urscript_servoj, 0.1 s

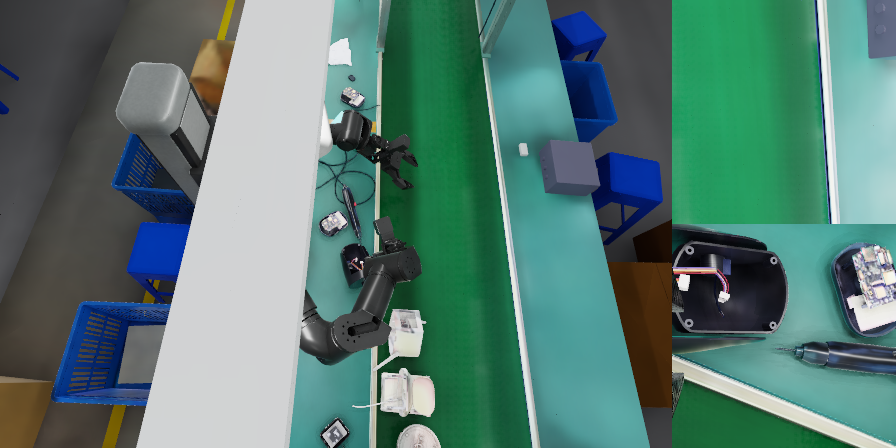R joints 91 -128 -68 -118 -26 28 51, 325 -115 155, -20 32 -93, 91 42 -5, 38. L joints 11 12 1 -126 12 55 -2, 481 223 138, 80 -14 -58, -17 -99 1, 92. Camera 214 -514 1368, -3 39 -92, 100 7 0
servoj([1.5902, -2.2276, -1.1826, -2.0520, -0.4569, 0.4843, 0.8921]) # right
rq_move(150) # right
servoj([0.1948, 0.2093, 0.0101, -2.1908, 0.2090, 0.9622, -0.0353]) # left
rq_move(0) # left

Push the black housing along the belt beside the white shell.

servoj([1.5923, -2.2375, -1.1793, -2.0630, -0.4573, 0.5000, 0.8897]) # right
